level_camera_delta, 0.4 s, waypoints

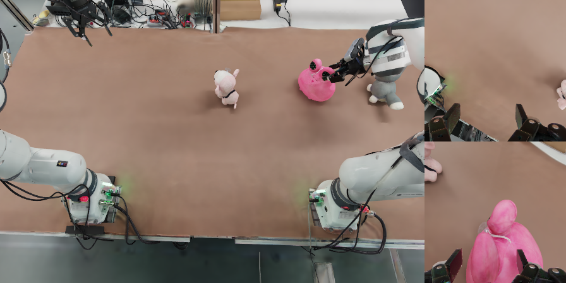R 535 862 715, -51 78 36, 56 -1 83, 71. L -401 600 652, 23 92 -31, 74 4 67, 71. Camera 1036, -1 92 39, 100 1 0

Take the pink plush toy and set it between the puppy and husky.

R521467484500501500501 L500500500500500499501
